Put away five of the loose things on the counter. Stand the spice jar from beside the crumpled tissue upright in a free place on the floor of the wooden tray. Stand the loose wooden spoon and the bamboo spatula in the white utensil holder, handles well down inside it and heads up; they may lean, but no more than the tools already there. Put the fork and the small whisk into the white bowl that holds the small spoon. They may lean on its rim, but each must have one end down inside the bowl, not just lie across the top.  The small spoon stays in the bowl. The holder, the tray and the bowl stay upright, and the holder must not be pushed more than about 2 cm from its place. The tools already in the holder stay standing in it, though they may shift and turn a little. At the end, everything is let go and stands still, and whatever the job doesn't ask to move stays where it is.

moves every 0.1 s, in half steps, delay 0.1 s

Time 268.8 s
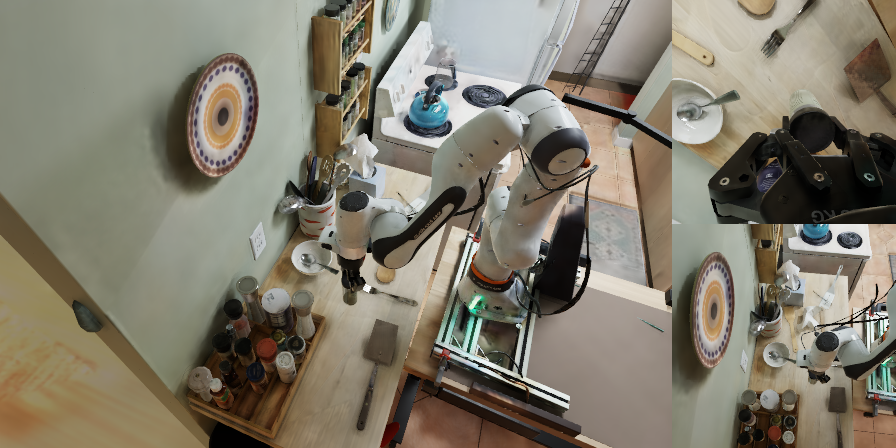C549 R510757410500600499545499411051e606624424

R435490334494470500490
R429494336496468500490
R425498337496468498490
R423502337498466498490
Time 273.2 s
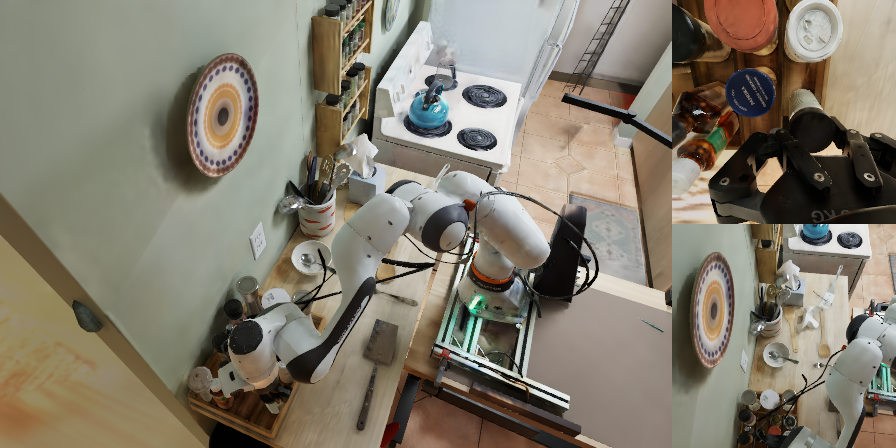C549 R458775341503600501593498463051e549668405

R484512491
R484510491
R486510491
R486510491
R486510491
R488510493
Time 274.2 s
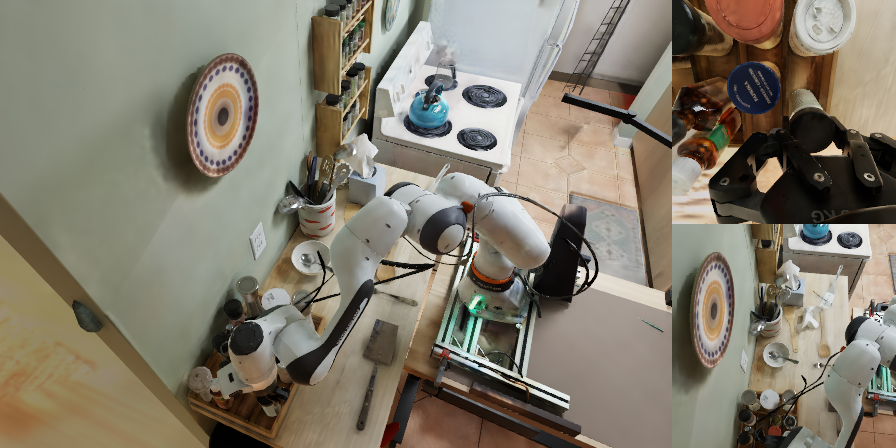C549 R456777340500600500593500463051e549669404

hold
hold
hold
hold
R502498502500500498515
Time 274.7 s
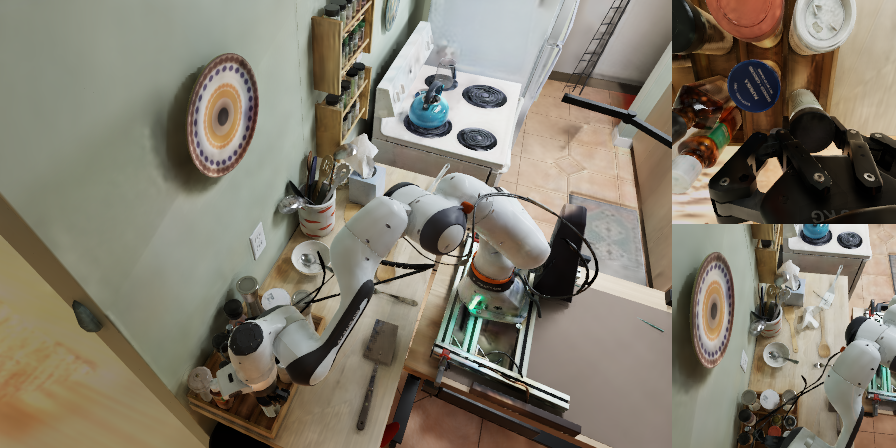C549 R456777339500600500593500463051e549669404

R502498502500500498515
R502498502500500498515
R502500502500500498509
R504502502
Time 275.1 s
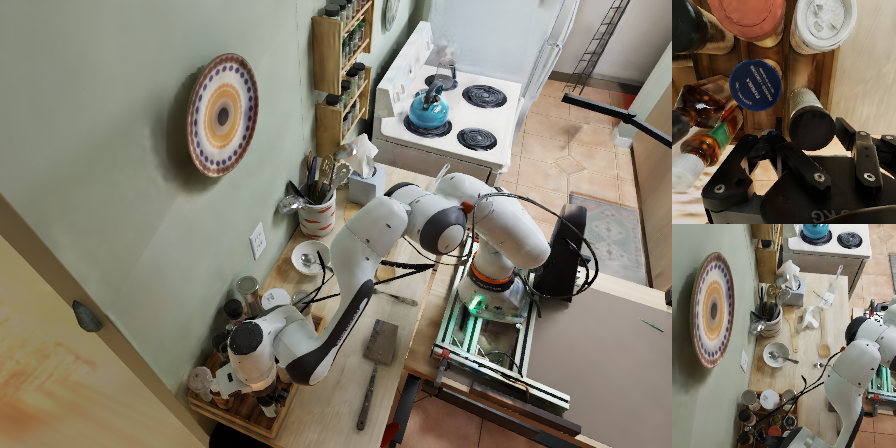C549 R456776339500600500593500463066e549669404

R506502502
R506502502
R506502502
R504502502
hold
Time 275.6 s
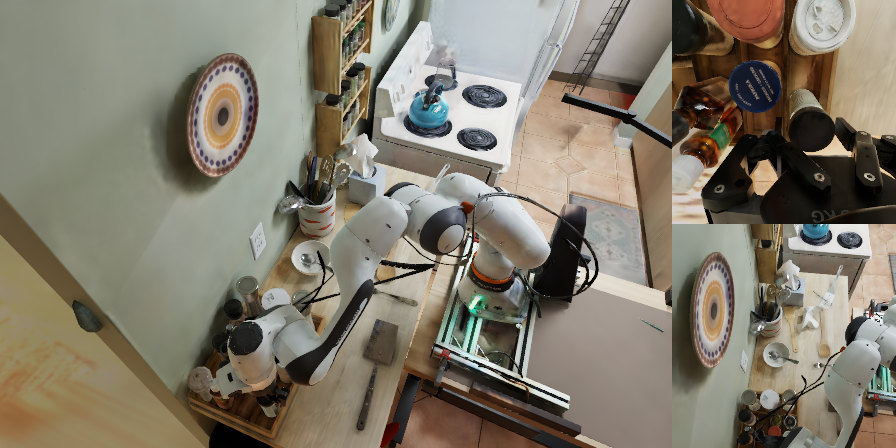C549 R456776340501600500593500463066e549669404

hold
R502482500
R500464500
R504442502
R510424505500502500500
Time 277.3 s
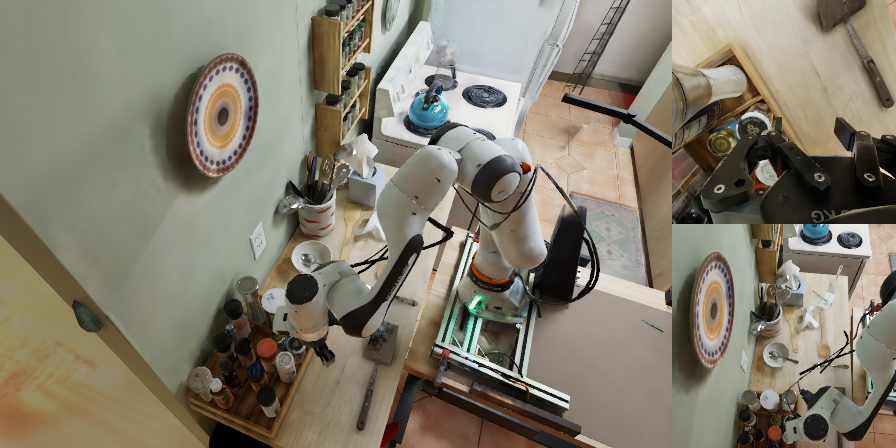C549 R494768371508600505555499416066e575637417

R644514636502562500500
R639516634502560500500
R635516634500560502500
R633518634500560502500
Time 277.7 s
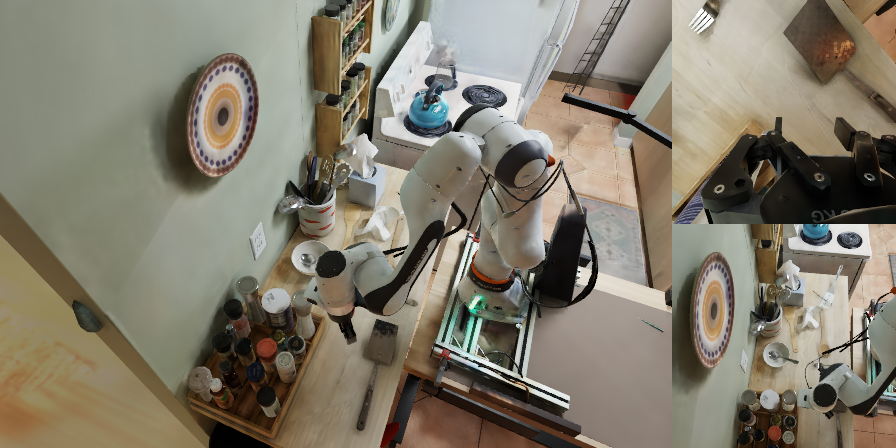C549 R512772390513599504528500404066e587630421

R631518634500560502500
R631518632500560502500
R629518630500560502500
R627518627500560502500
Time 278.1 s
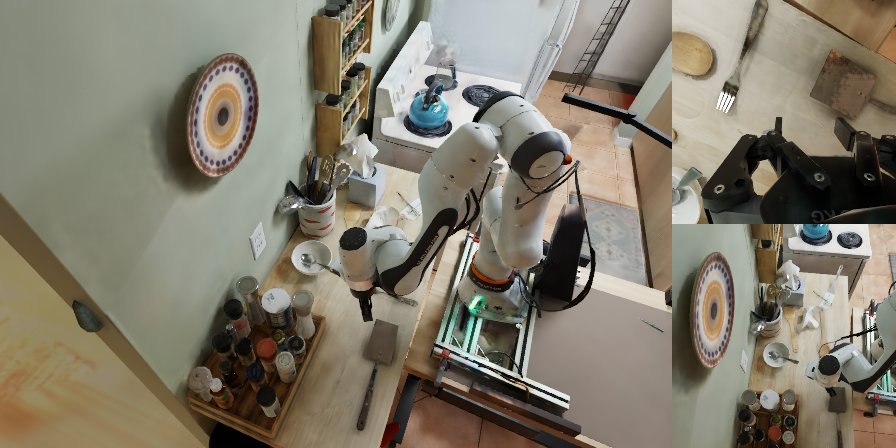C549 R530777409518598500499500400066e597626424

R616516615500556504500
R604514604500550504500
R584510579500540504500
R565506560502532506500
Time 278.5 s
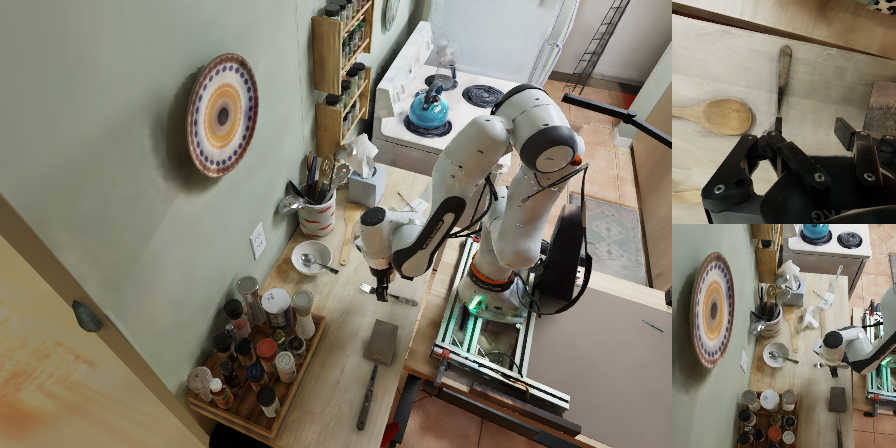C549 R544780426520598495474500403066e604625427

R542500534502522506500
R525498517502514508500
R516496509502508508500
R512496507500506508500
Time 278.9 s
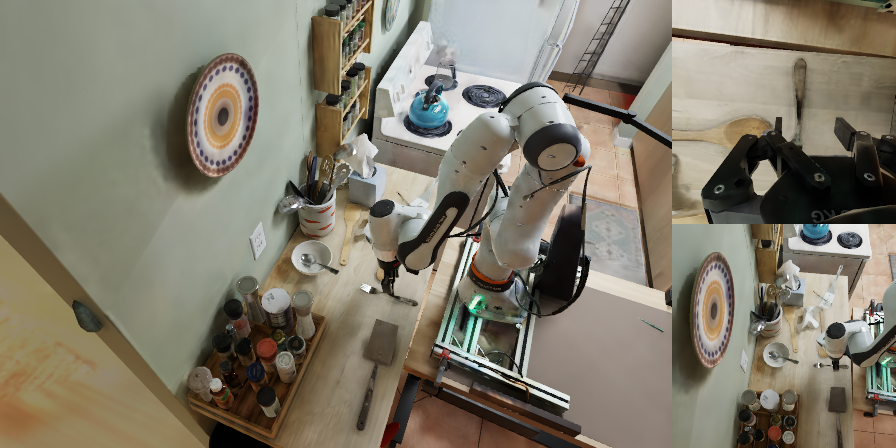C549 R548781429519598494468500405066e607624427

R512496507500506506500
R512496507500506506500
R510496505500504506500
R508496504
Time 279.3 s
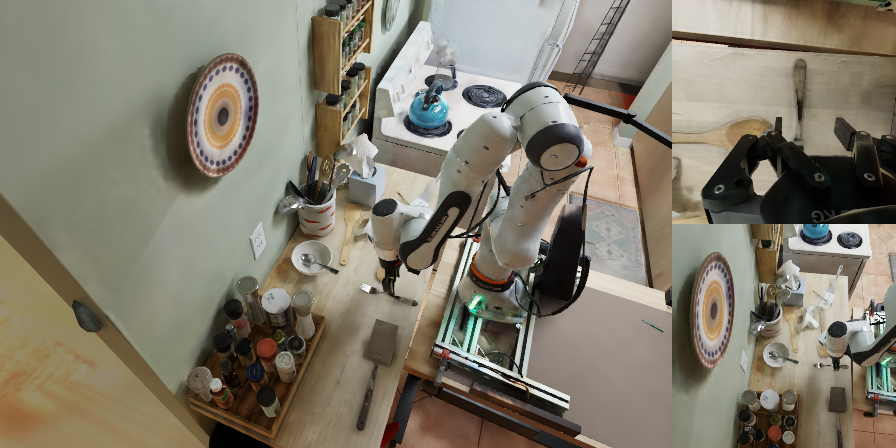C549 R549781430517598493466500406066e609624427

R504496502
hold
hold
hold
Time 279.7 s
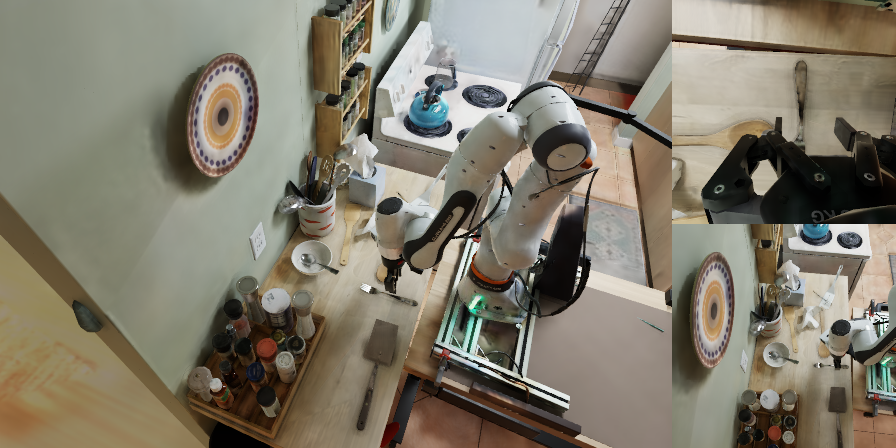C549 R550780430516599493465499406066e611624427

hold
hold
hold
hold
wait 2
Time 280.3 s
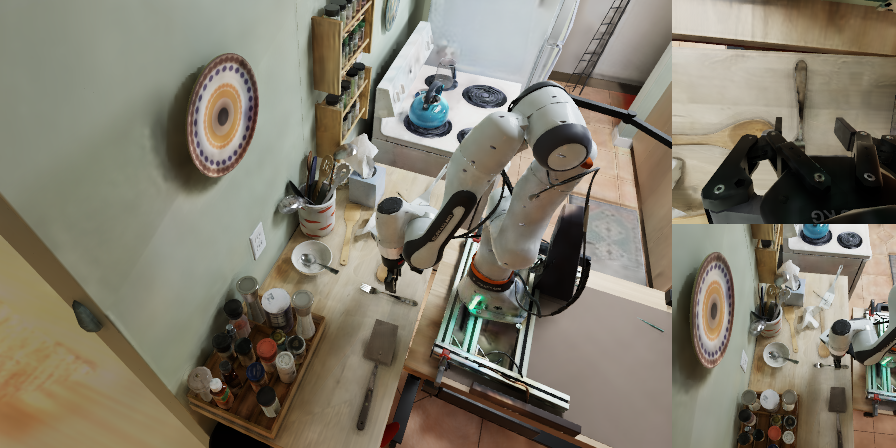C549 R550780430516599493465499406066e612624427

hold
R504524498500500498474
R508546494500498498474
R512574493500498498477
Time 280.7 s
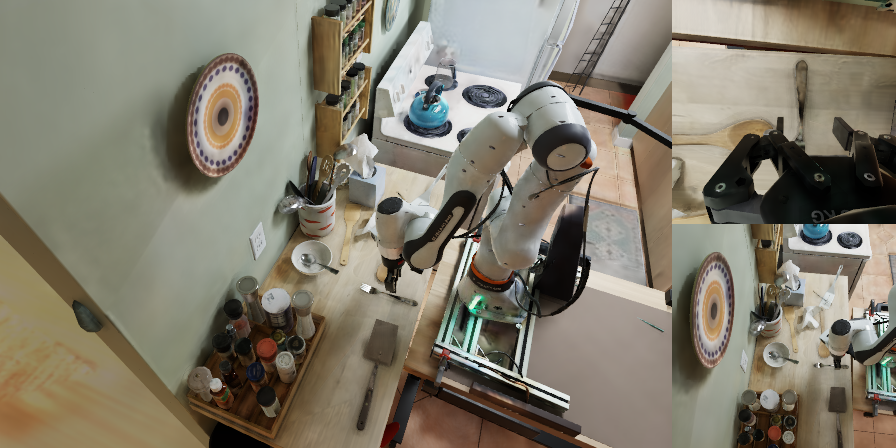C549 R550781430515599493466499406052e608624427

R519594489500498498487
R517588487
R515576485
R507554484
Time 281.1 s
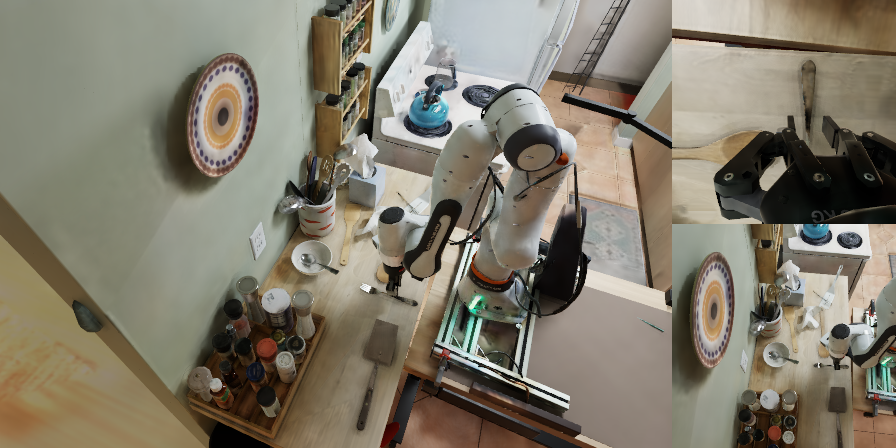C549 R553793430516599494466499406039e596627429

R499536484
R493524486
R493518486
R493512486
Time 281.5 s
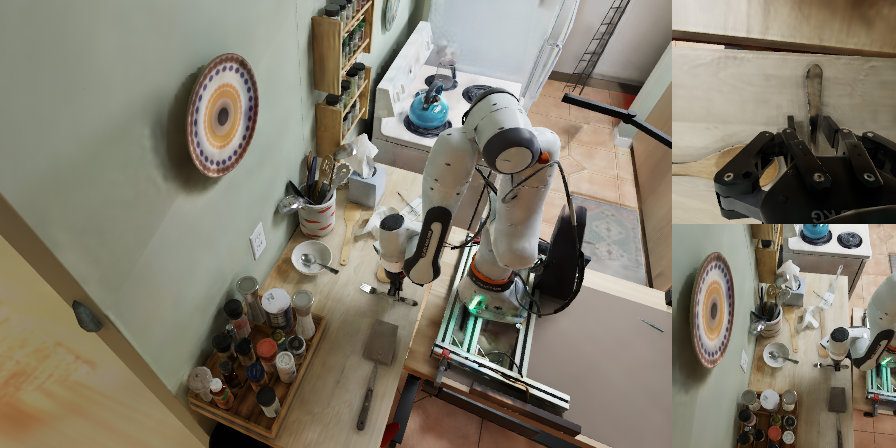C549 R554797430516598494466500406039e588629430

R493508486
R493504486
R493502488
R493502490
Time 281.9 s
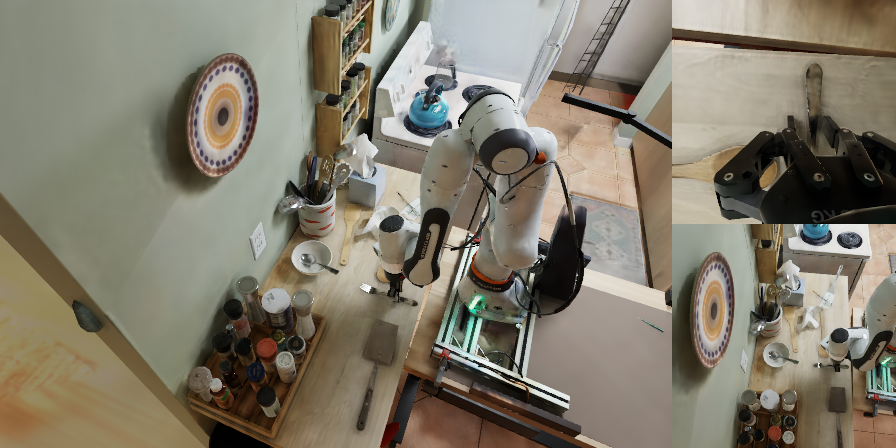C549 R554798429516598494466499406039e586630430

R496502492
R498502496
hold
hold
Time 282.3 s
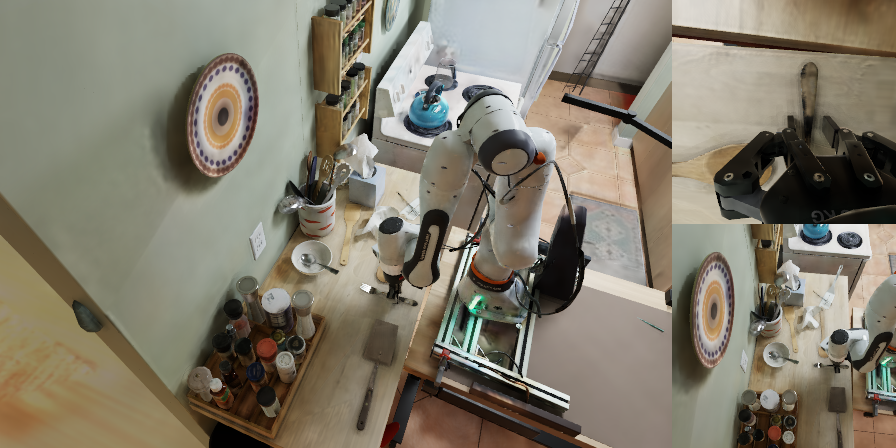C549 R553798429516598494467499406039e586630430

hold
hold
R500500500500502500460
R500500500500502500460
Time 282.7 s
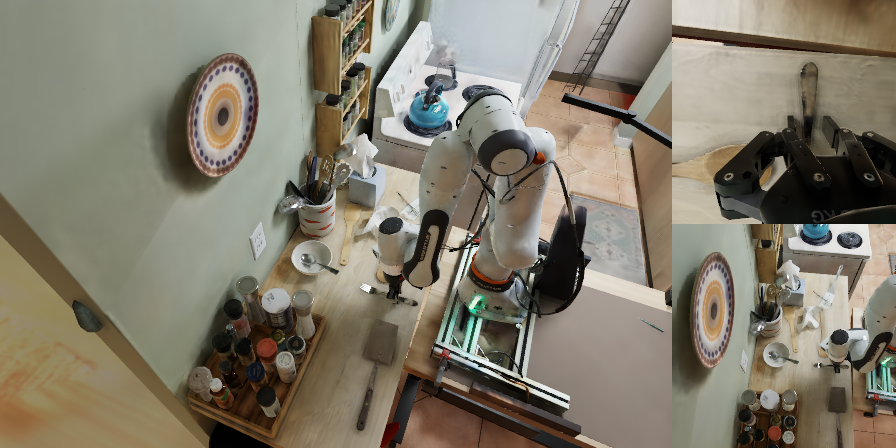C549 R553798429516598493467499406036e586630430

R500500500500502500464
R500500500500500500474
R500500500500500500483
R500500500500500500488
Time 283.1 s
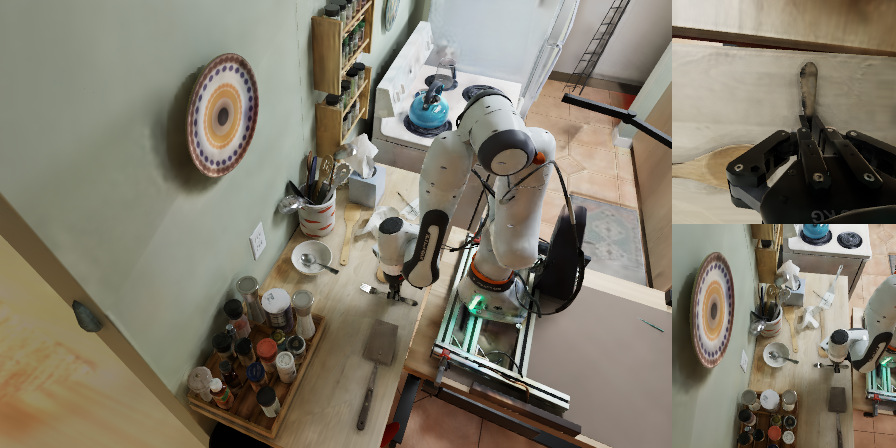C549 R553798429516598493467499406012e587630430

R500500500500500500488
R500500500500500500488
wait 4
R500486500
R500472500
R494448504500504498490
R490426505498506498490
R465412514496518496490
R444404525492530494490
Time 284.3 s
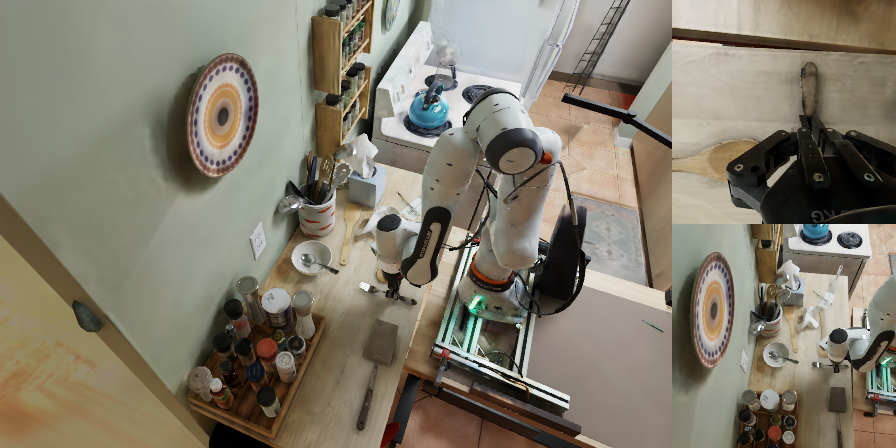C549 R550793428517598492464499407004e591628429

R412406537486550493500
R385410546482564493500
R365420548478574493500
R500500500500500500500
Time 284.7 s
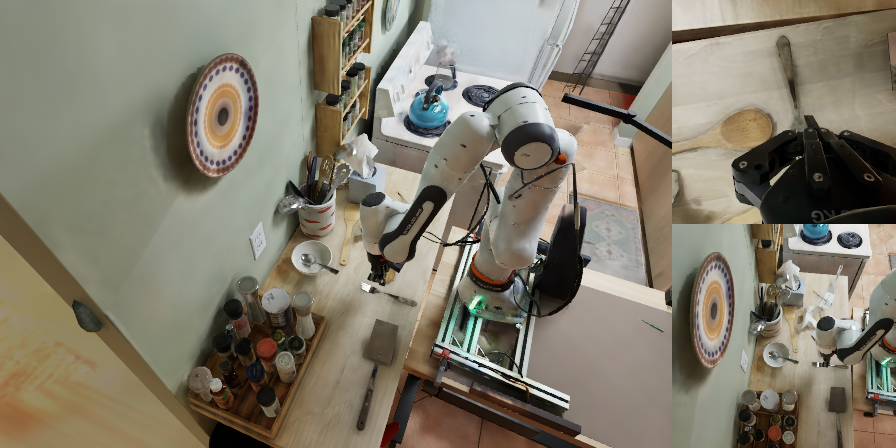C549 R534780434513597481438493422000e598626430

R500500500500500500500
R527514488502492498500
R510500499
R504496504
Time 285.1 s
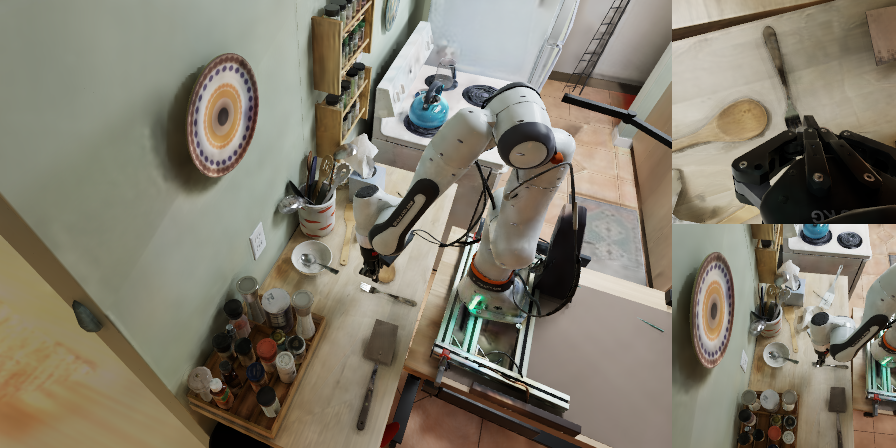C549 R534781434514597481438493422000e597626431

R504496504
R514496501502494500540
R526498497504488500540
R557504491510472501537
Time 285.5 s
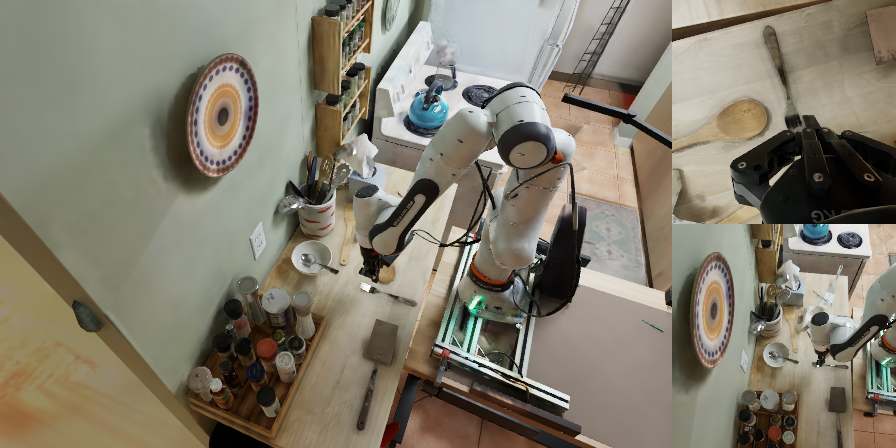C549 R534781434514597481439493421012e598626430

R583510485514456503527
R593524481514454503518
R593536481514456505509
R573552490510466505500
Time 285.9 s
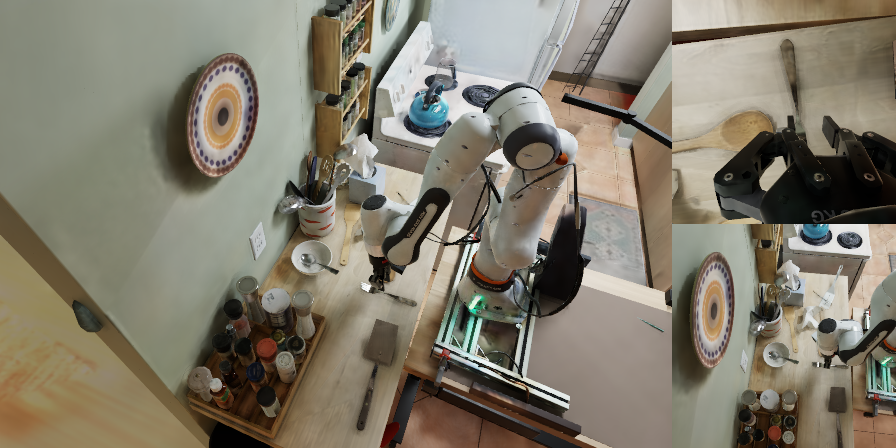C549 R544785431517598489453498412040e598626429

R552566495506476504500
R534562498502484502500
R522556499500488500500
R514544501500490498500
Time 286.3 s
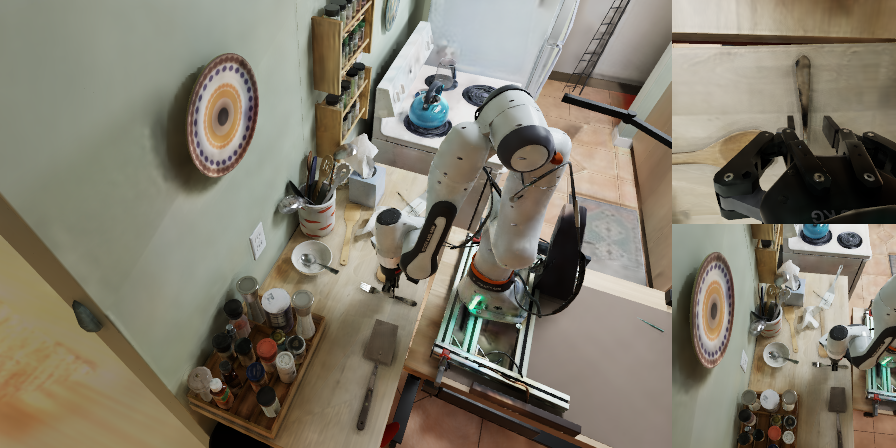C549 R550793430515599493460500409040e593627429

R510532501500492498500
R504522500498492498500
R500516500498492500500
R498510500500494500500
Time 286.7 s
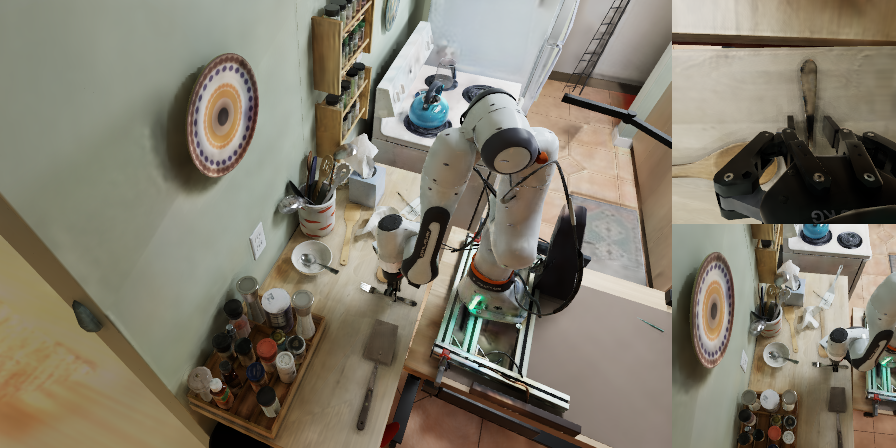C549 R552797430516599493460500408040e587629430

R498508500
R500504500
hold
hold
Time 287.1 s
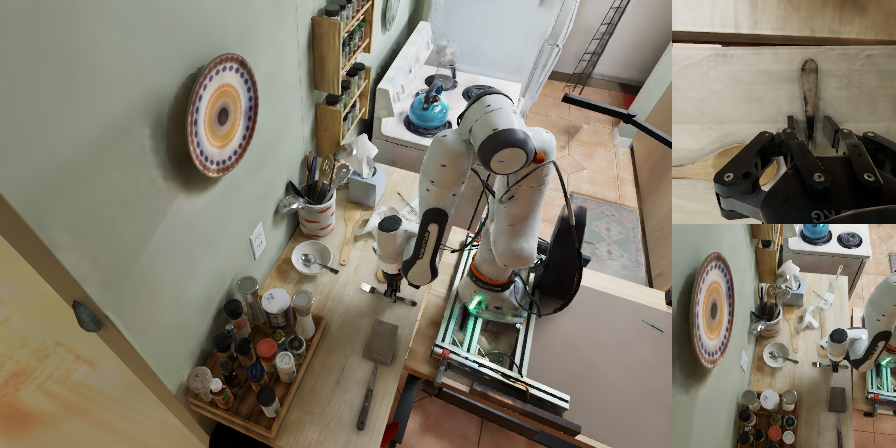C549 R552798430516599493461500408040e586630430

hold
hold
hold
R500502504
R500502506
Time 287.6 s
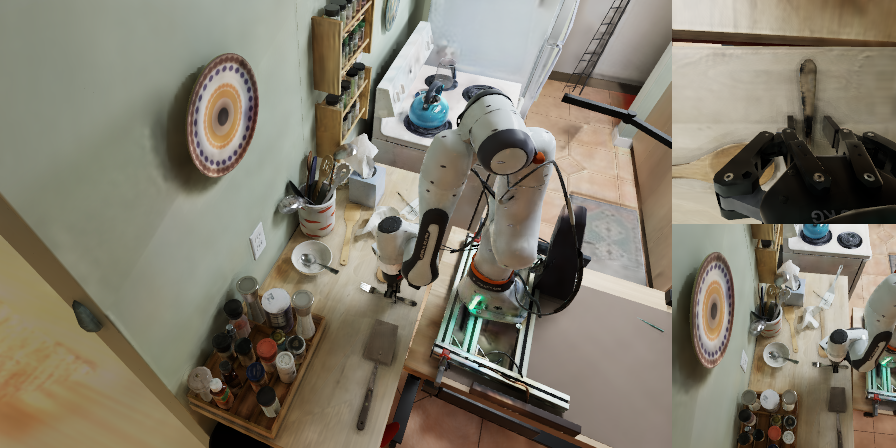C549 R552798429516599494462500408040e586630430

R500502504
hold
hold
hold
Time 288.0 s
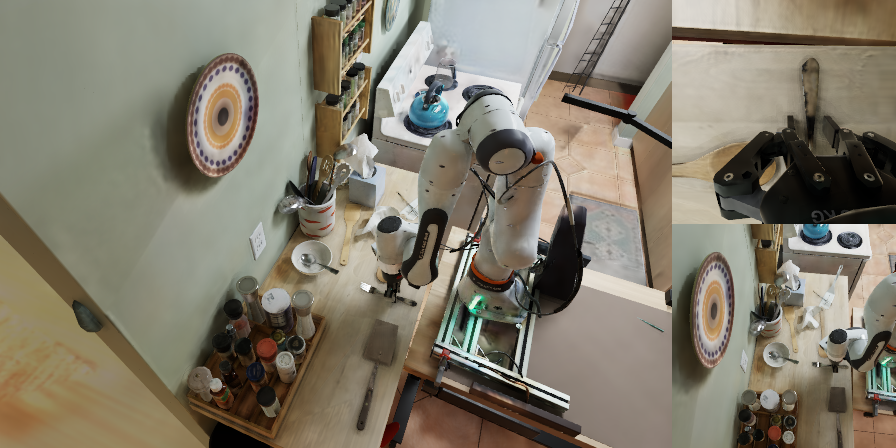C549 R552798430516599494462500407040e585630430

hold
R498502500498496500500
R494506498498494500500
R496506498
R496504498
hold
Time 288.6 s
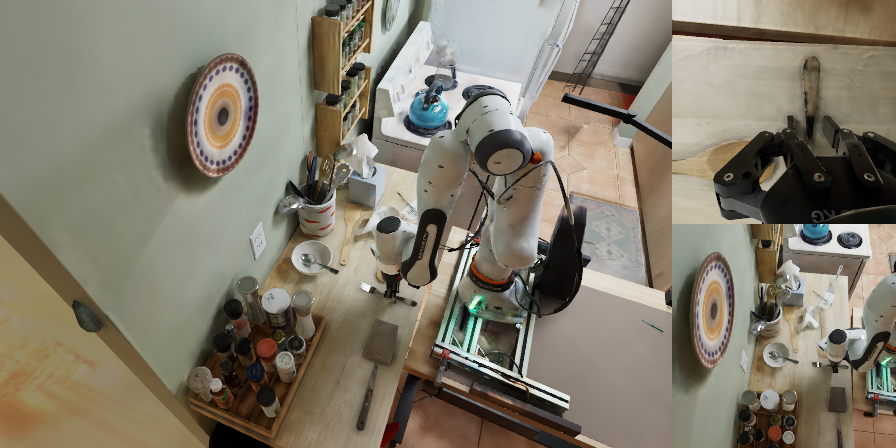C549 R551799430516598494465500406040e585631431

hold
hold
hold
R500500498498500500460
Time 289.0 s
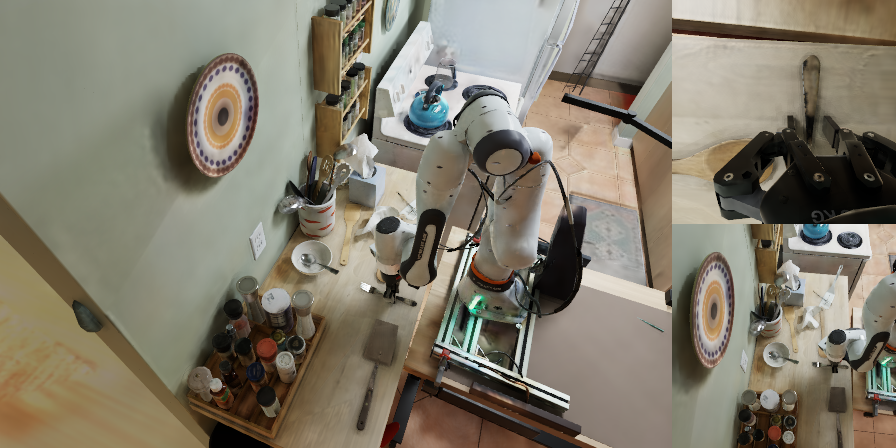C549 R551799430516598494465500406040e584631431

R500500498498500500460
R500500498498500500463
R500500498500502500474
R500500498500502500483
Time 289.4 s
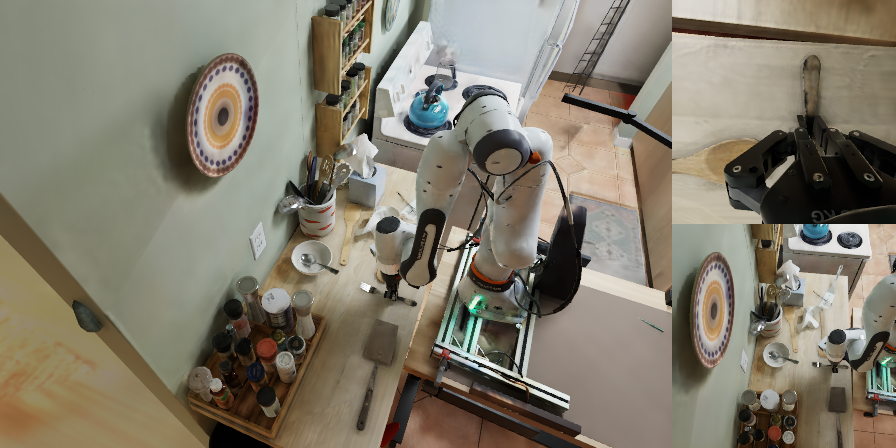C549 R551799430516598493466499406010e584631431

R500500498500502498489
R500500498500502498489
R502500498500502498489
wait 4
R502486498
R502474498
R496450502500504498490
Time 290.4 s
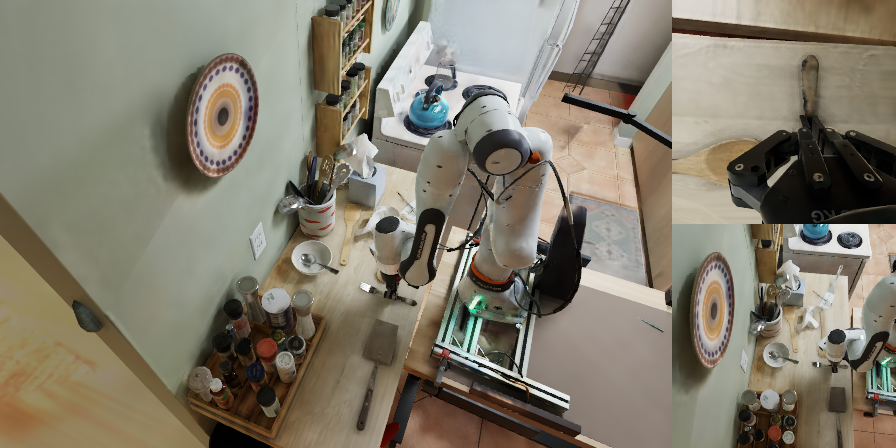C549 R551799429517598493465499406010e586630431

R490428503498506500490
R463412514496520500490
R441404523494530500490
R408404537488548497490
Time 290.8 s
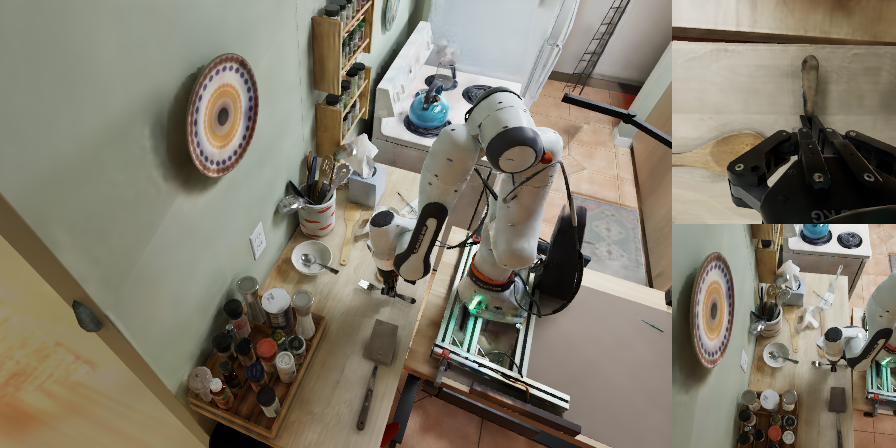C549 R547791429519598489459498409010e592628430

R383408547484562495490
R361418552480572495490
R349430555478578495490
R341446549478578495490
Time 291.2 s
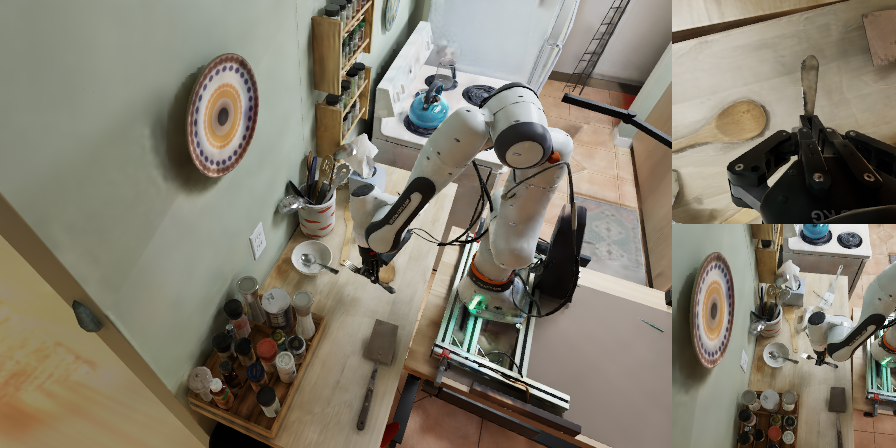C549 R527777435514596474431490428010e594627432

R337462545476578495490
R333478541474576495490
R330488538474576497490
R340498537476570497490
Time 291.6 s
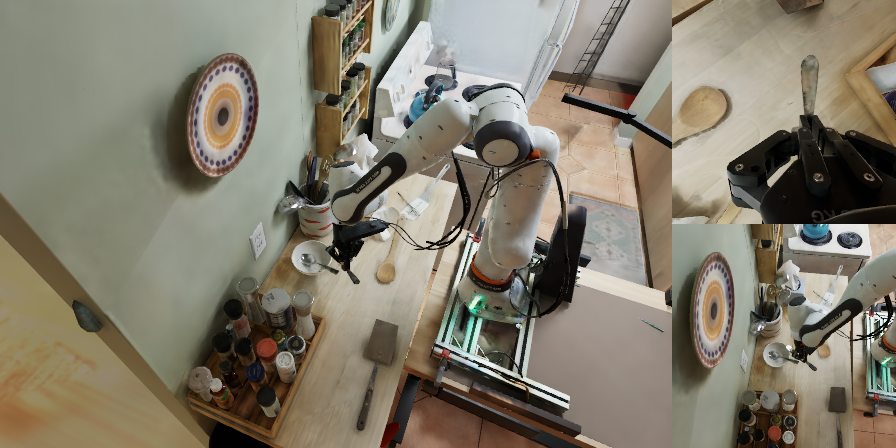C549 R503770440500591459409483463010e586630437

R354502534476564497490
R384506529480550497490
R410506527484538499490
R447506521490524497490
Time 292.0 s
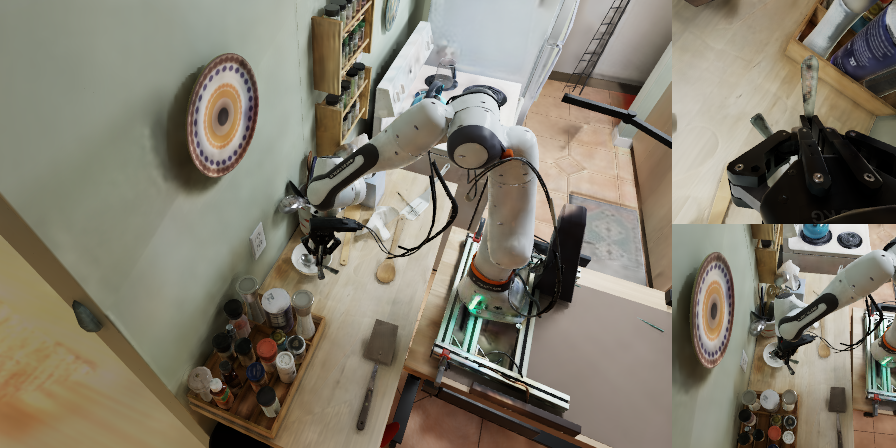C549 R484770443487586451403480491010e577636441

R473502516496514498490
R489498511498508498490
R495496510498506498490
R497494510
